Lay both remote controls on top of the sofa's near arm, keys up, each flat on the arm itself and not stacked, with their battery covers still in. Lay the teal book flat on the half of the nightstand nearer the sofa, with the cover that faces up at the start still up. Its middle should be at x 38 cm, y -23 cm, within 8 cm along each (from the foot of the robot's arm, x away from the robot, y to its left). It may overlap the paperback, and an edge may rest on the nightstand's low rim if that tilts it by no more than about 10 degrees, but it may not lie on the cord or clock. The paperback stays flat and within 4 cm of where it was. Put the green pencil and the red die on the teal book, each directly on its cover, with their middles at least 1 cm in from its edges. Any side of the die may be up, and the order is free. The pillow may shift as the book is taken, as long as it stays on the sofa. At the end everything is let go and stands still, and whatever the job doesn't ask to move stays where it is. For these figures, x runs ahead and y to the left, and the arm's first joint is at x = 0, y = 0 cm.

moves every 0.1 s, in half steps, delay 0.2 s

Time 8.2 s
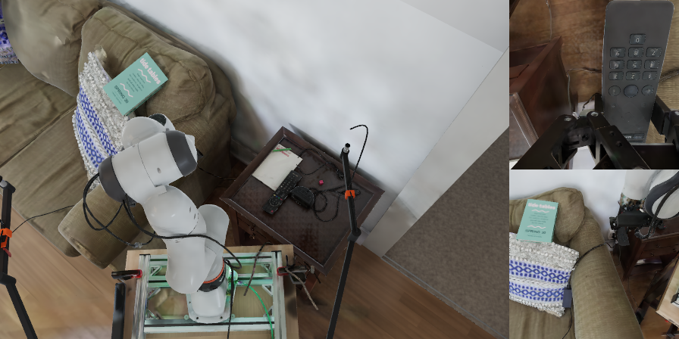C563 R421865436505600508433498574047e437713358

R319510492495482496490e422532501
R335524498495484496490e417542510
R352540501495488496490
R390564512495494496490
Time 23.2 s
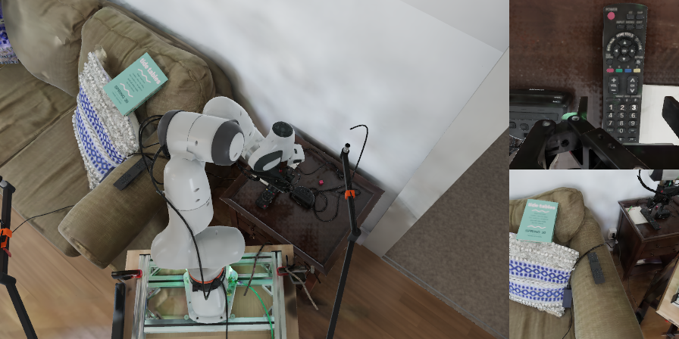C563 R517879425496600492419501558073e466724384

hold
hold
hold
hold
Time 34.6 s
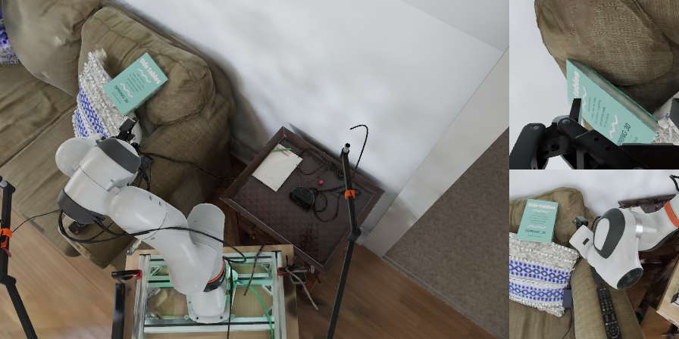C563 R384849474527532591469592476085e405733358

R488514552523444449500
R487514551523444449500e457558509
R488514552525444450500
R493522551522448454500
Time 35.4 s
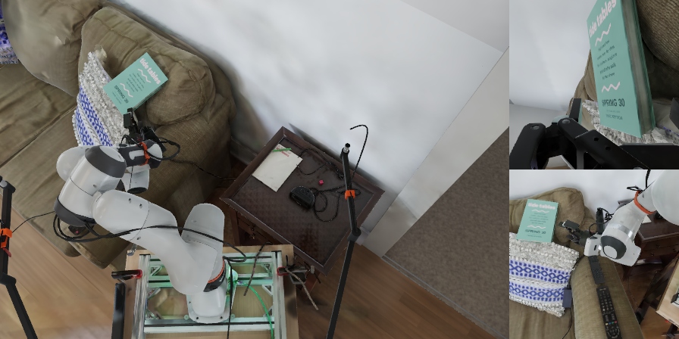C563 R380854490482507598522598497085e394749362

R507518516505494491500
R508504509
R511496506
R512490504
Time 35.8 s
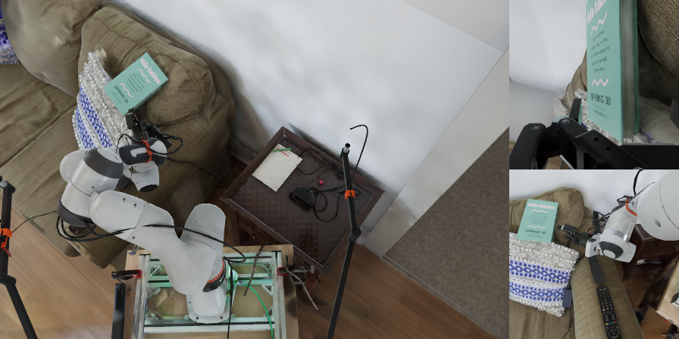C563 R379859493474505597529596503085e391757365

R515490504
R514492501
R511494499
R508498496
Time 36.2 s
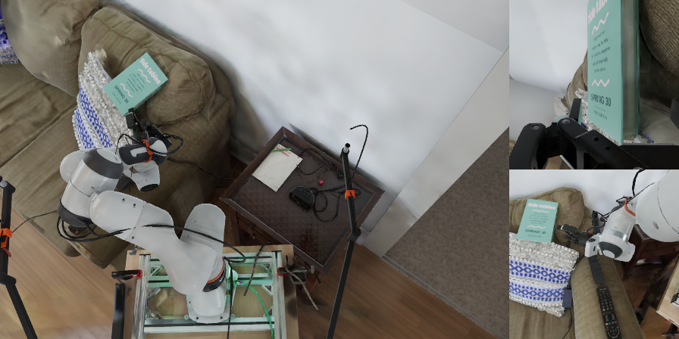C563 R379859494474504597530595504085e391758365

R507500495
R505500494
R502500494
R501498496
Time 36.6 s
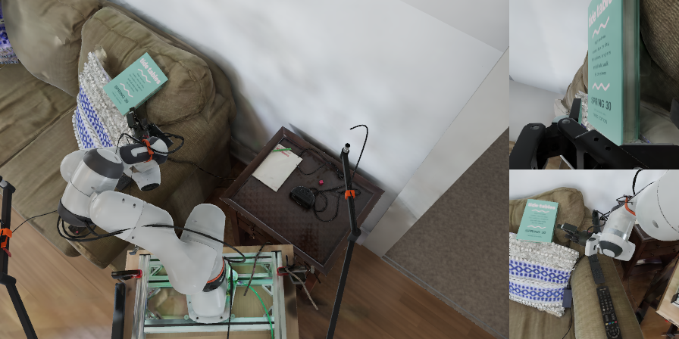C563 R381858495475504597530595504085e391757365

R498496496
R498496496
R500496497
hold
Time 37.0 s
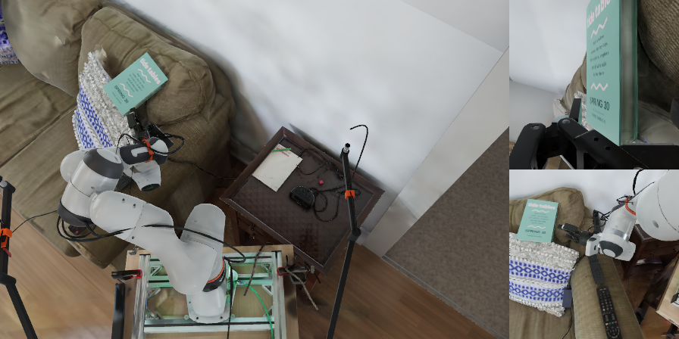C563 R381859494475505597530595503085e391757365

hold
hold
hold
hold
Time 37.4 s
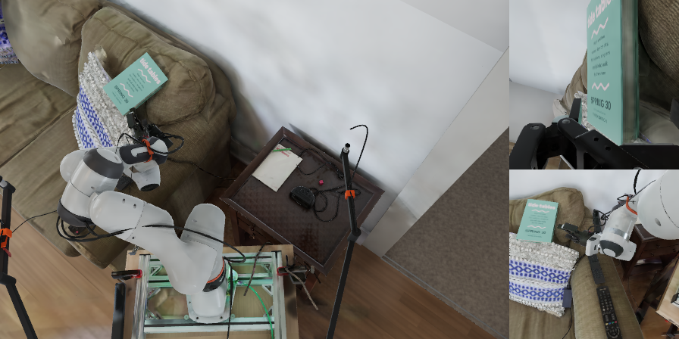C563 R381858494475505597530595503085e391756365

hold
R496506517
R492512535
R489518558500502497500
R487526580
R485528588
R484528590
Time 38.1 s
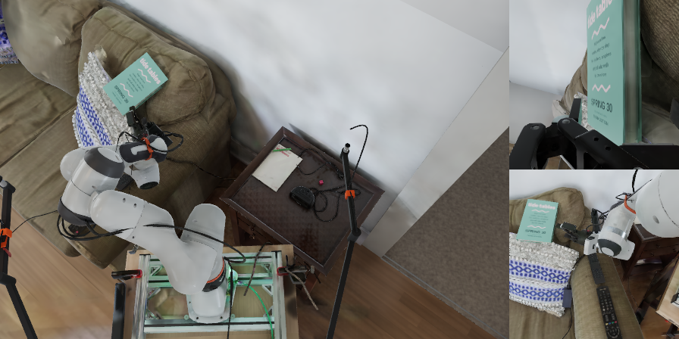C563 R380858498476506597530595502085e392757367

R480526585
R476524581
R476522574
R476522568
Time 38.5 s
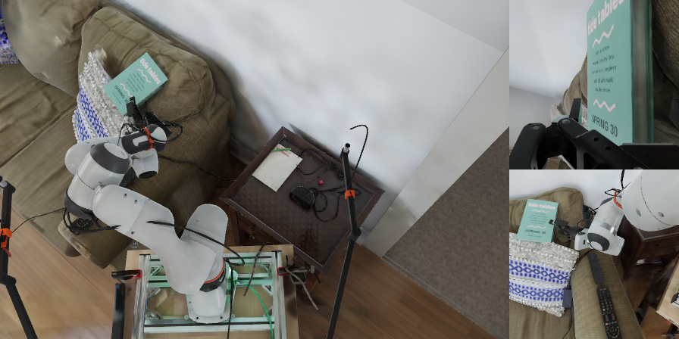C563 R379857509477506597530595502085e393761373

R483524550
R486528533
R489528520500498497483
R490526512500498497483
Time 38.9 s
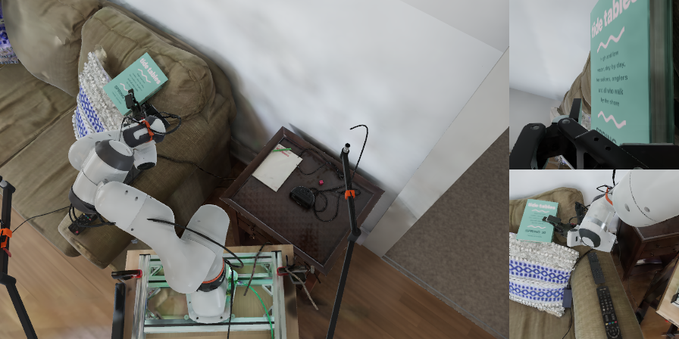C563 R377856515477505597531595502085e394763376

R490516502498498499465e488524493
R491502495500498500475e486514486
R486484491501498498463
R484468487502498501469
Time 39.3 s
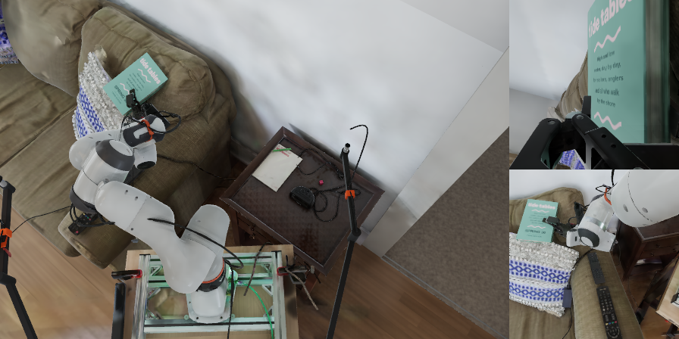C563 R377857515477507597532595500062e394764376

R483464489503498503460
R485462490502498504460
R487472494501500506468
R491484495501500506471
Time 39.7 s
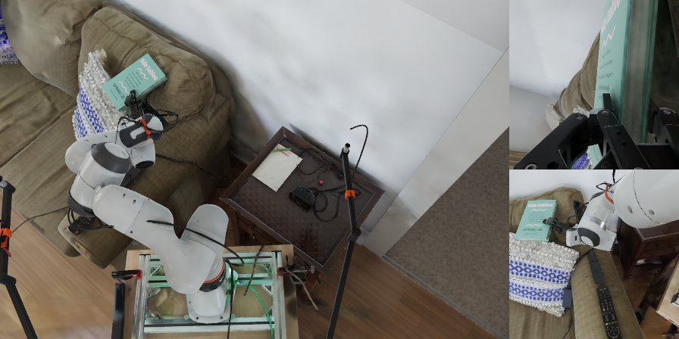C563 R376853514476507597534594502029e393762373

R494494495502500504472
R494494498502498504472
R494492498
R494492498
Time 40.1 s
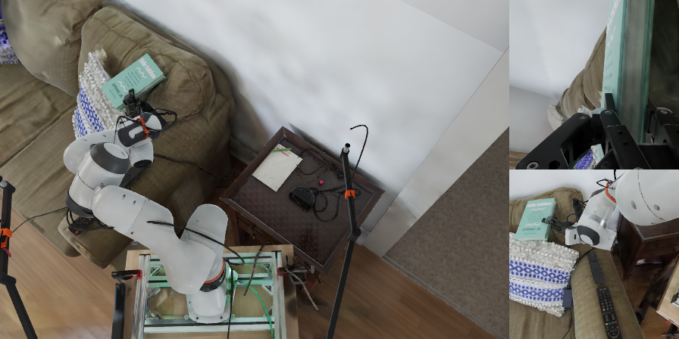C563 R375852514477508597533594501028e393761372

R494492498
R494492498
R496492499
R497492500
R497490503
R499490504
R502492504
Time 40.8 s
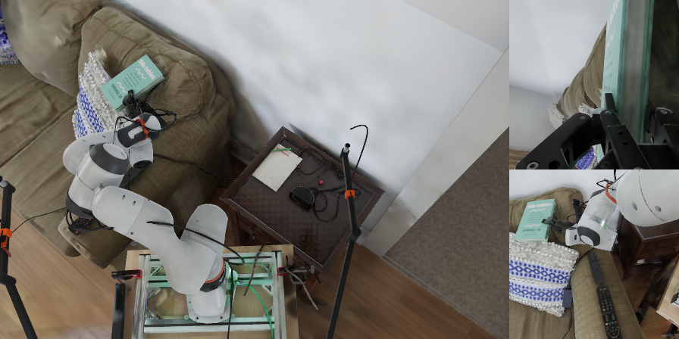C563 R375852513476508597532595501028e393761372

R502494504
R503498503
R504480498499502504490
R505462494498502509490
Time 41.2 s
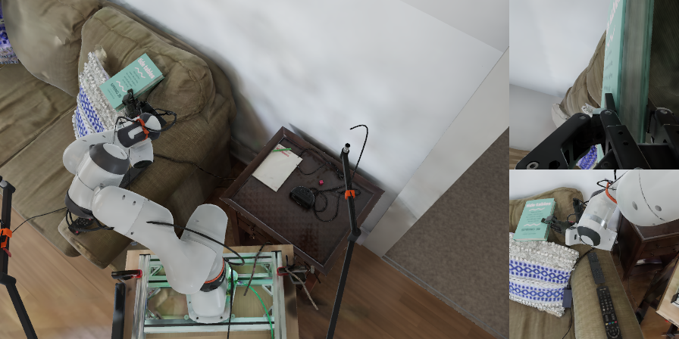C563 R374851513475506597531595502028e393760372

R511426480496506515490
R515398466494508521490
R529388439493522528490
R545392416489536532490
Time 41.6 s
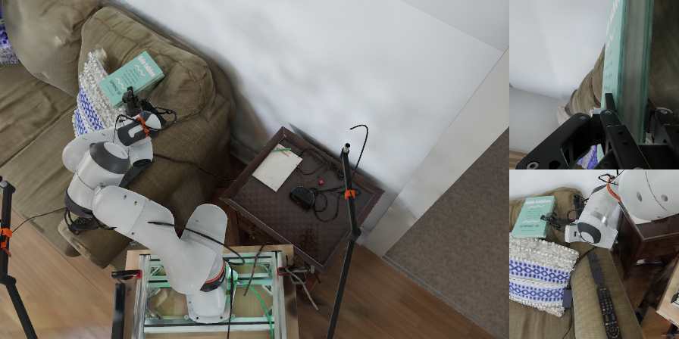C563 R375845513476505597527596502028e394756370

R570422394488556531490
R586450381487568528490
R608480382485576521490
R626496389485578516490e550428461
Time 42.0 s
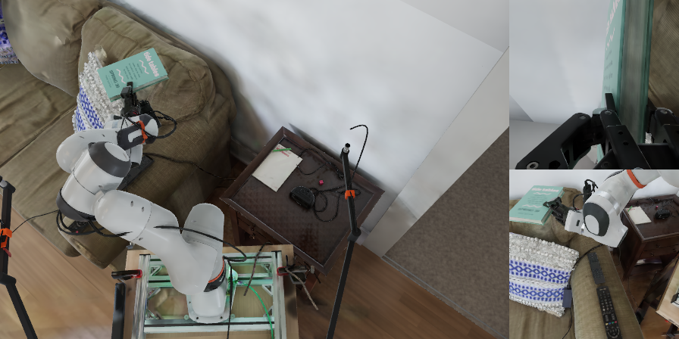C563 R383828501498504600506600497028e399740361

R648504403486578511490e549442483
R662508417487576510490
R669514428487574507490
R665518436485572506490
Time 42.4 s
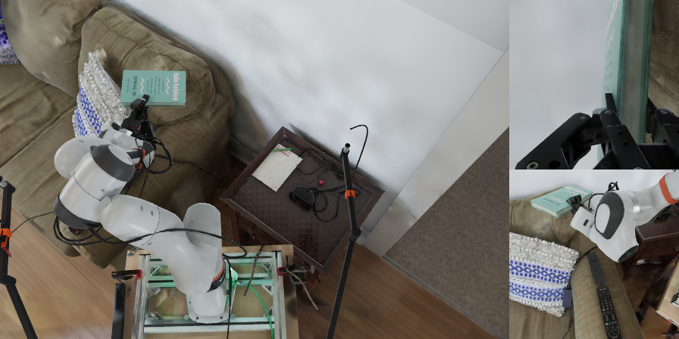C563 R405830486537511592493599491028e404732355

R662522440484570507490
R657524442484570507490e537484540
R653526438481572511490
R648528435478574511490
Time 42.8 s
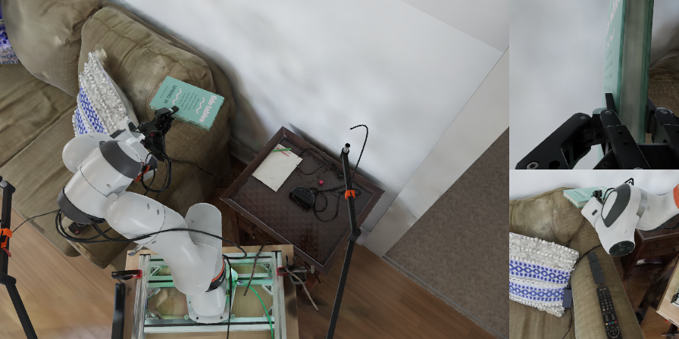C563 R429833477564518574485598489028e408729357

R639530430476576514490
R630530425477576515490
R616532424476574517490
R606532426475574518490
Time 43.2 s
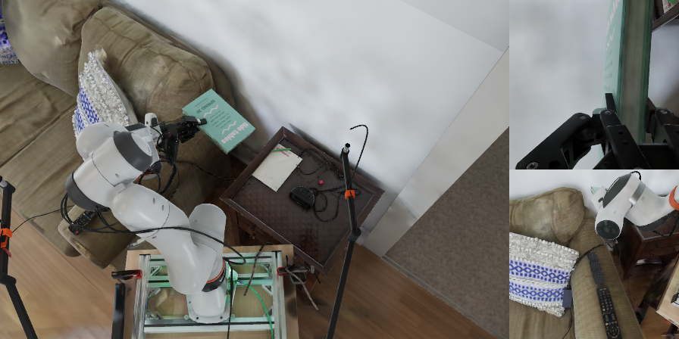C563 R458840463588530537472595489028e414727364

R595532427475574521490
R588532430475574521490
R581534429475572521490
R577536431474572523490
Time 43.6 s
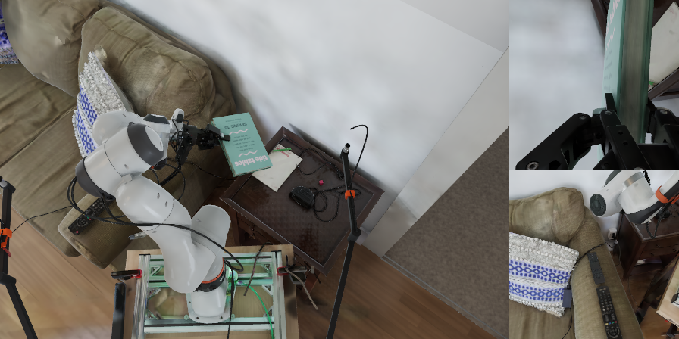C563 R477845448591541496459591492028e420728372

R574540431474572523490e541536580
R574544434474572523490
R574548437475570521490
R575552439475570521490
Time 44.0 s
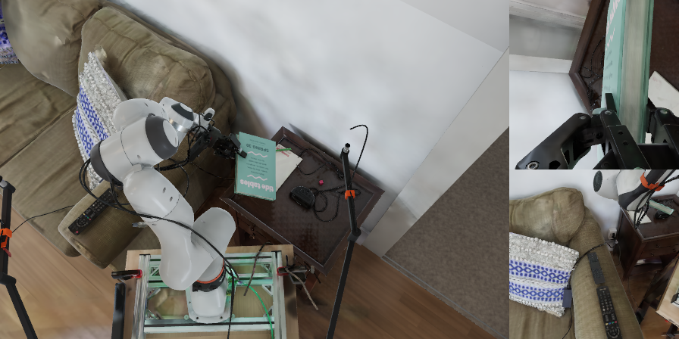C563 R491850432576549457446584501028e428729380

R558560460479556516490
R543566478483542515490
R519568502488522508490
R501568518492510504490
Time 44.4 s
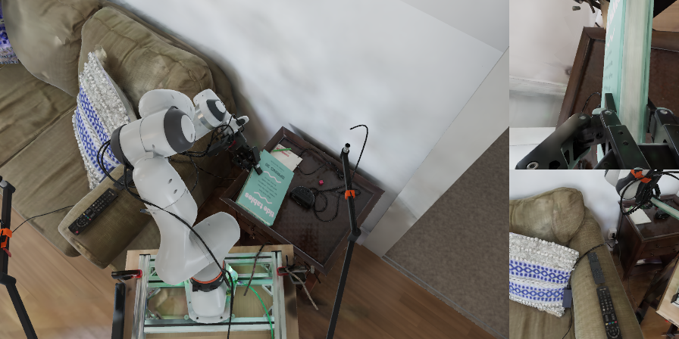C563 R503856419551550431440579512028e435734390

R490552528494502501490
R489538530
R493524531
R496516527
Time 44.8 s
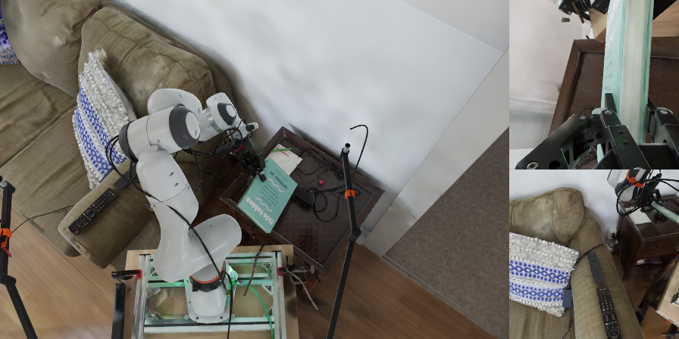C563 R504862418548549427439578512028e436739395

R497514526
R497514526
R498512522
R500510516
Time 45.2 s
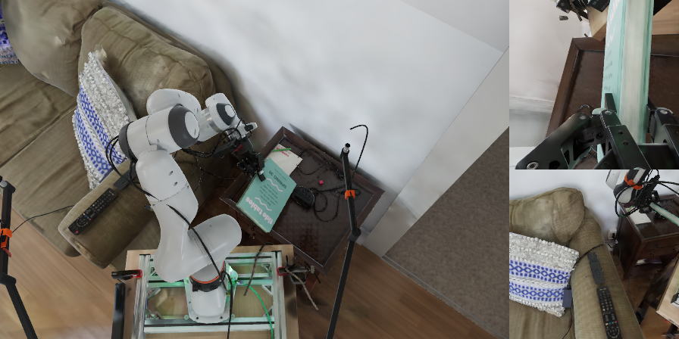C563 R503863420548549427439578513028e436741396

R502506507
hold
hold
R498496499
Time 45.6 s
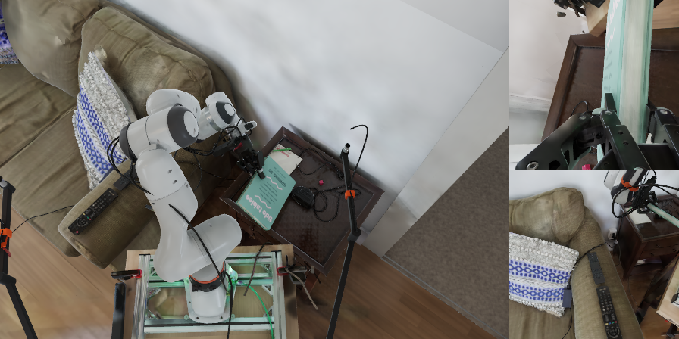C563 R503865422548548427439578512027e435744398

R497496497
R497496497
R496508499
R493522499
R492538501503502500490
R495552503
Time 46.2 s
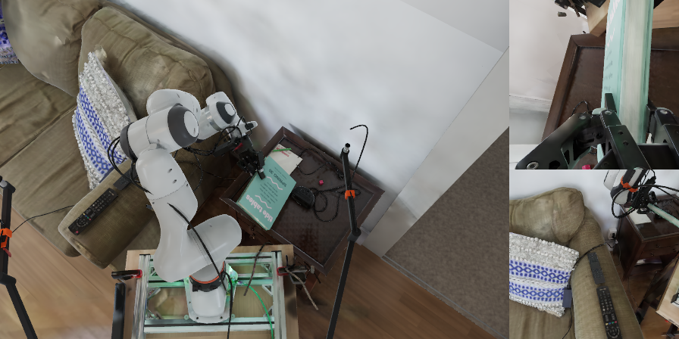C563 R503865422548548426439578512027e435745399

R501554506
R507554508
R508544509505500497490
R508532509505500497490
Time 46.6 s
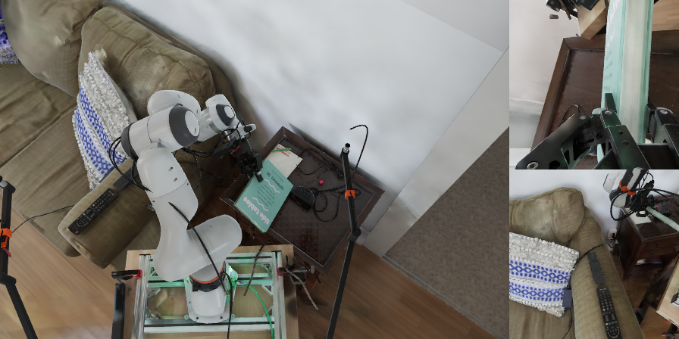C563 R501871421546548425438577511027e435747400

R508524509508500496490
R507518511508498496490
R507514508508498496514
R505512504507500495512
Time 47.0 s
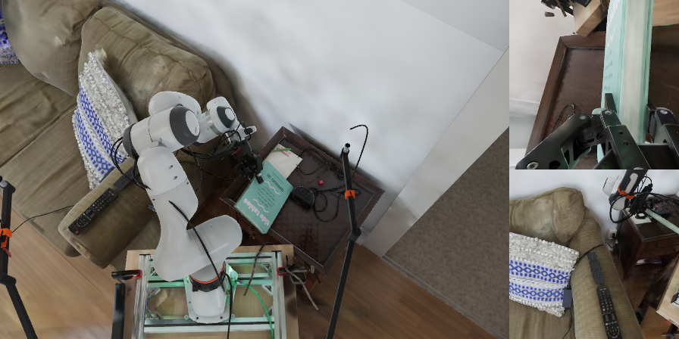C563 R501873421546548425438578512027e435750402

R500522503508500493524
R495532503509502492518
R488544506509502492518
R482556506509502492508
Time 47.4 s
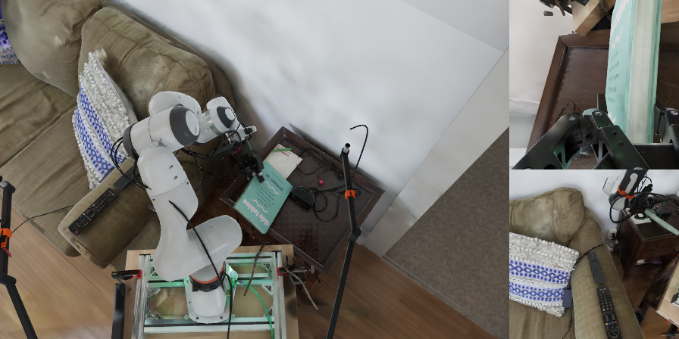C563 R501873421546548425439578513051e435750402

R479558506511502496513
R481556508514504499505
R481548508517504508505
R480540509520506514500
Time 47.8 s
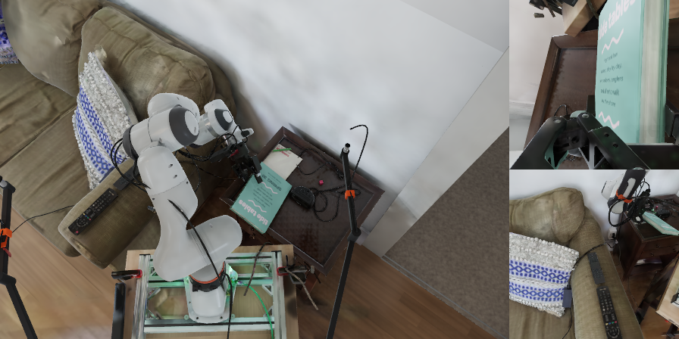C563 R498878421546549426440579515063e434752403

R476532511520506516500
R472526509521506519500
R479516504516504515500
R484508500513502513500
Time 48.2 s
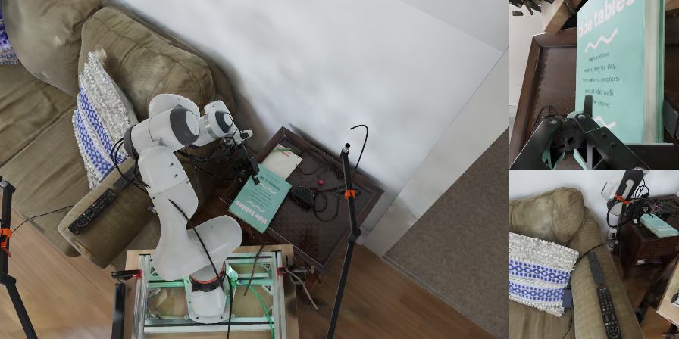C563 R495884423541556428437575522065e435753403

R490504497510500510500
R491506495509500508500
R492506494508498506500
R492506494508498506500
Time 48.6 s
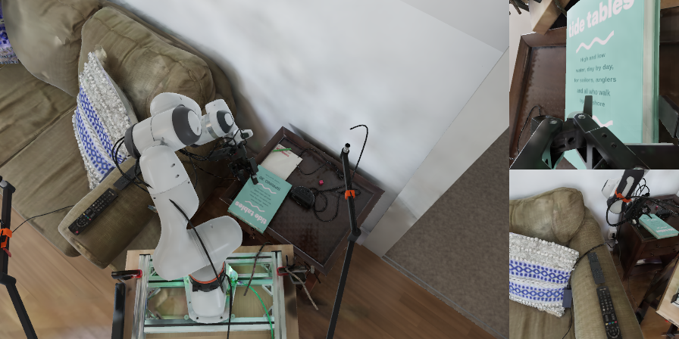C563 R494884424539558429435572524065e436752403

R495504493506500505500
R497500495
R498498496
hold
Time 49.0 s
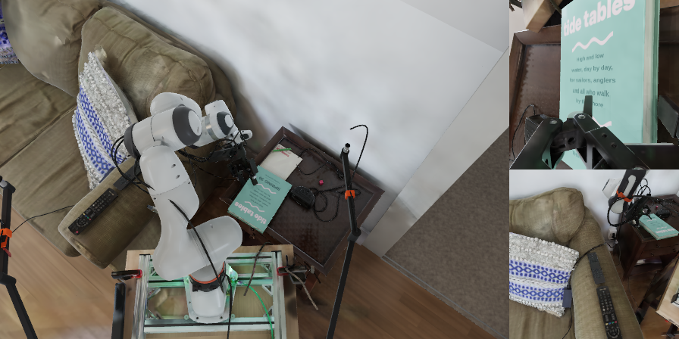C563 R493885424538561431434570526065e436750402

hold
R503506503
R502506504
R502506504
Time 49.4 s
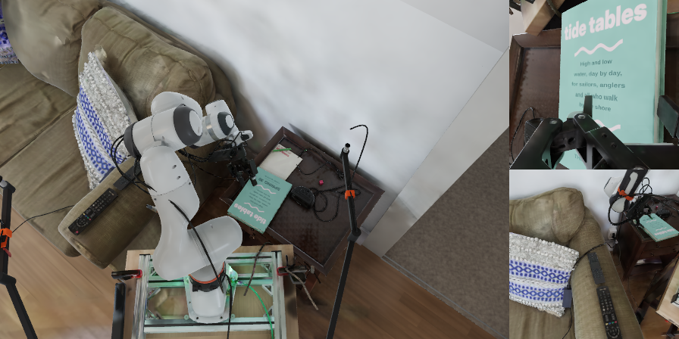C563 R493884423536562431433569527065e437748401

R502506504
R503506503
R503504503
R503504503
R503504503
R503504503
R503504503
R503502503
R502502504
R502500504
hold
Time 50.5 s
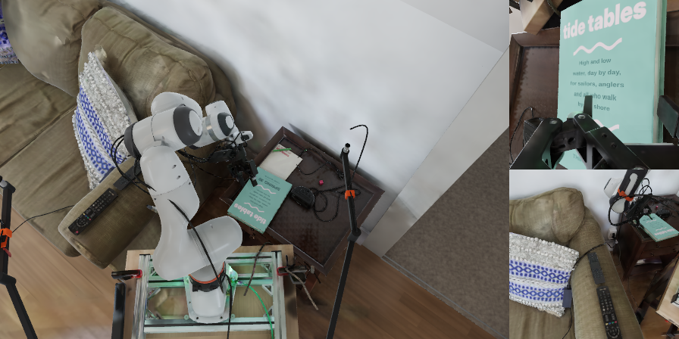C563 R493885423537562431433569527065e436749402

hold
hold
hold
hold
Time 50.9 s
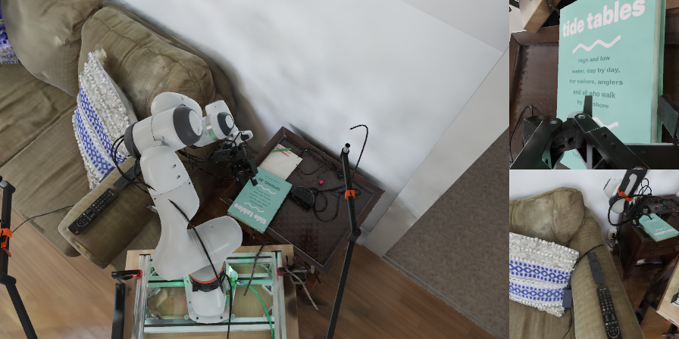C563 R493885423537562431433569527065e436749402

R494486511
R487474523
R482450535
R479426539
R488412531
R498404524502504501500
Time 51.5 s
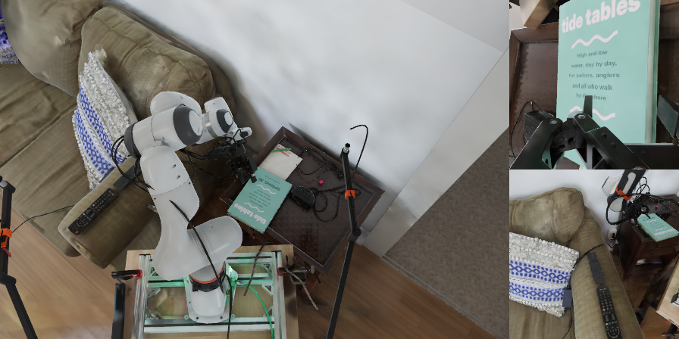C563 R491883428537563432433569527065e437748401

R518424525512512504494
R532446531519520508494
R547476543533534514486
R557502559543544520491
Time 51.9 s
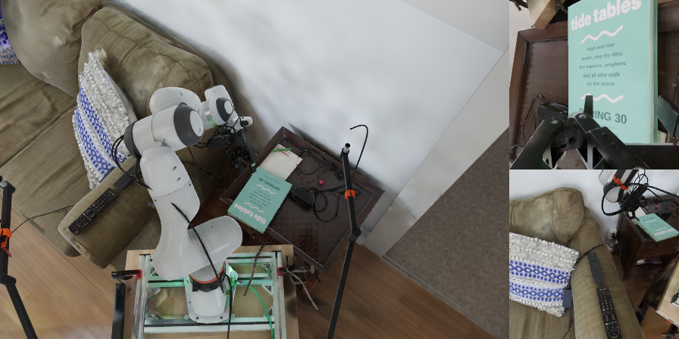C563 R493873434534566433435568534059e440745400

R567516573552550522486
R572520579556552520493
R571518583558552514490
R568516588559552509500
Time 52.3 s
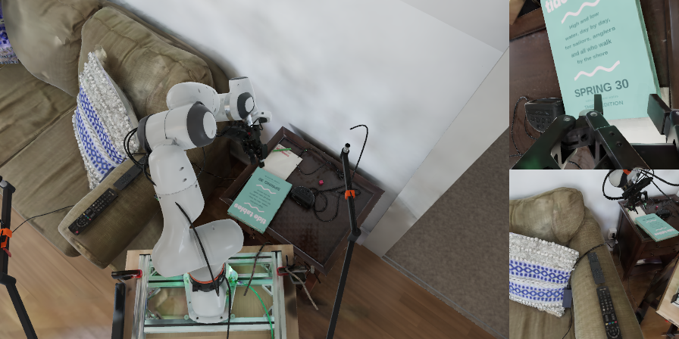C563 R502875442516580443440554559045e448743401

R562512592559550504500
R561510593557550500500
R556508589555550496500
R555508588553550494500
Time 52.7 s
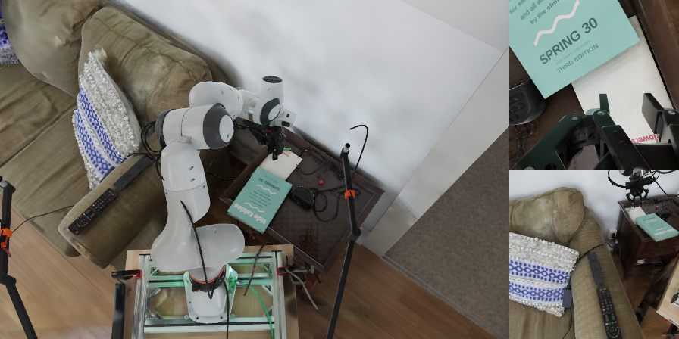C563 R518879457500596471461526588038e460743402

R541508570542542496500
R529508550532534495500
R511506527518522497500
R499506514510514498500
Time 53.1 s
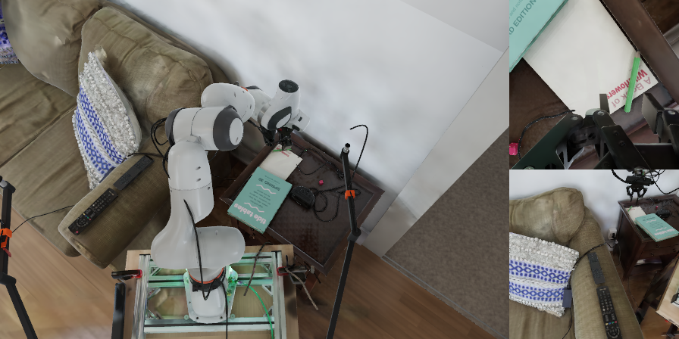C563 R526880468499600493479506598038e465743402

R491504508506508499500
R489504504504506498500
R490504502503506500500
R493504499
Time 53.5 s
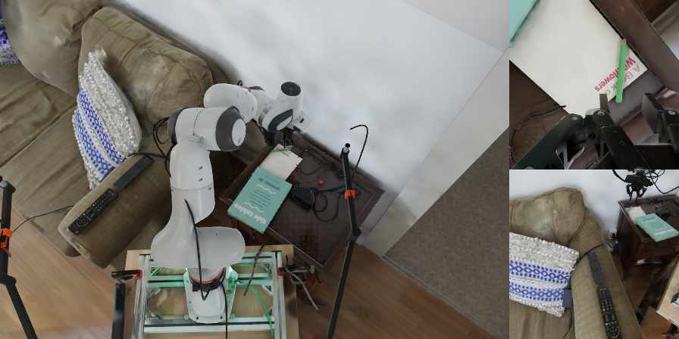C563 R528881470500600498485502599038e466743402

R493504499
R497502497
R497500497
hold
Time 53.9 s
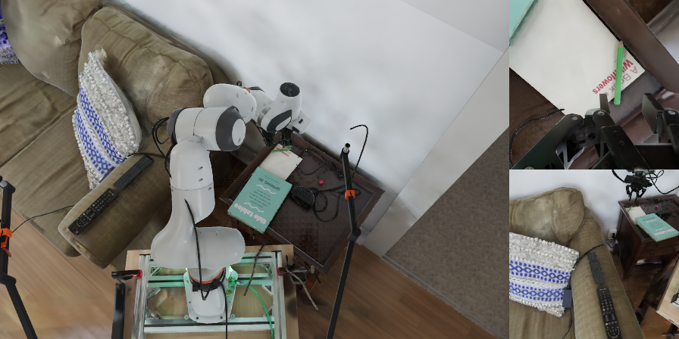C563 R527881471500600499487501599038e466743402

hold
R497496500
R497496500
R497496500
R497496500
R497496500
R497496500
R500496500
R500496500
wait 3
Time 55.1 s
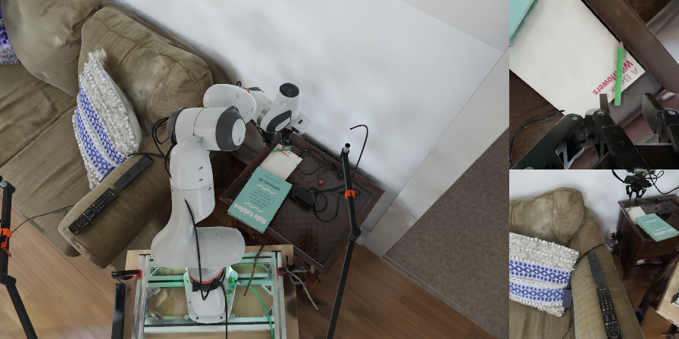C563 R527881471500600500487500599038e466743402

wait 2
R501514498
R503528500
R506550502
R511570506
R515578507
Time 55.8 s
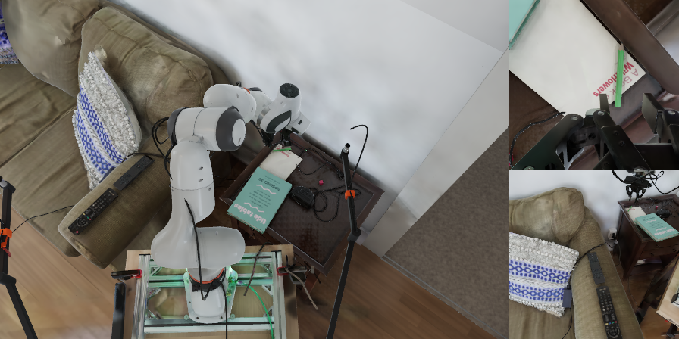C563 R527882470499600499488500599038e466743402

R517578511
R517568514
R516558518
R516546518503494497500
